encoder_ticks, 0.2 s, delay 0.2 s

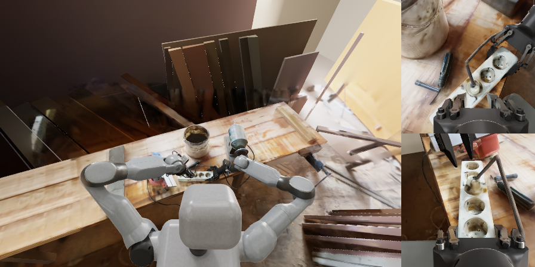R joints 34 34 -86 98 61 -9 -43, 455 -37 22, 1 75 -67, 100 0 1, 62. L joints 102 58 -69 -117 -133 34 -14, 434 57 112, 29 -30 -91, -71 -71 0, 41. Camera -85 -23 1144, 65 2 -76, 0 -100 -2
2429,2435,1067,3162,2738,1947,1560,62,3213,2712,1263,714,531,2437,1891,41

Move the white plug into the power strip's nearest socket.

2430,2439,1068,3157,2738,1947,1557,22,3249,2751,1282,741,545,2393,1905,42
